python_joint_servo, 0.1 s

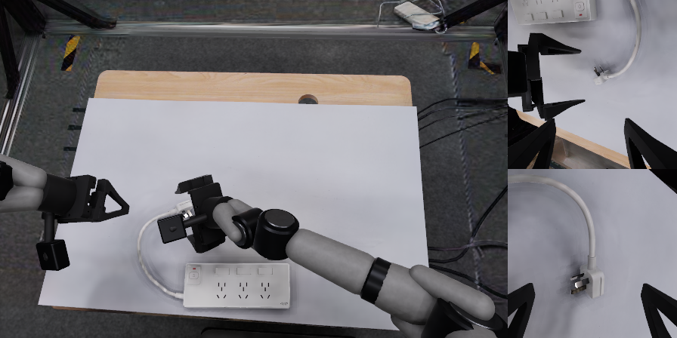R joints -35 15 -68 -92 -14 18 -34, 411 183 84, 15 70 -70, 86 26 43, 89. L joints -58 73 -59 -92 -77 -67 10, 381 284 212, 5 -47 -88, 6 88 -47, 57. Camera 197 -9 894, 36 7 -93, 5 -100 -6
right.servo_j([-0.605, 0.257, -1.179, -1.612, -0.236, 0.320, -0.588])
right.gripper.move(0.089)
left.servo_j([-1.020, 1.276, -1.037, -1.612, -1.348, -1.162, 0.168])
left.gripper.move(0.057)

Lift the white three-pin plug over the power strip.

right.servo_j([-0.617, 0.248, -1.200, -1.598, -0.249, 0.329, -0.569])
left.gripper.move(0.059)
